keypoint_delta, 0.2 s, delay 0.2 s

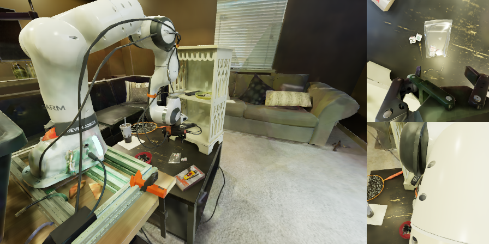R -56 546 881, 2 99 17, -99 0 11, 85. Camera 674, 0 41 91, 100 0 0

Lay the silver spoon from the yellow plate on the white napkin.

R499534503505500500496500501
